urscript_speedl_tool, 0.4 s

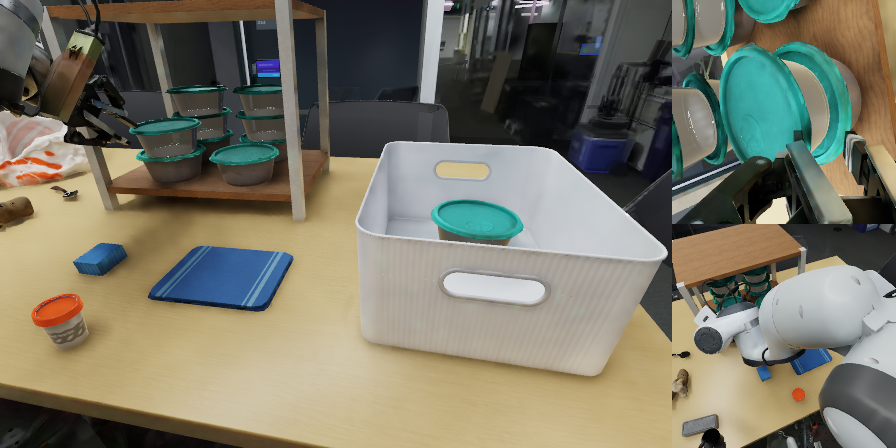R -418 154 715, 33 66 68, -31 75 -58, 34. Camera 338, -1 46 89, 100 2 0

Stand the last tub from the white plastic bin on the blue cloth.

speedl(in_tool([0.236, -0.085, 0.006, -0.34, 0.22, 0.41]), a=5)
rq_move(157)
